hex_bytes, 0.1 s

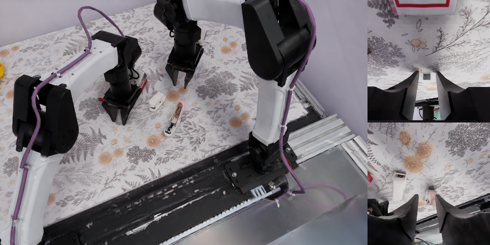R -8 601 463, 0 100 2, 95 1 -32, 31. L -198 678 380, -6 99 -14, 94 1 -34, 31. Camera 690, 0 88 47, 100 0 0

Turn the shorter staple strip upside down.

800800800800800800A647FE8017E080485280AA6C
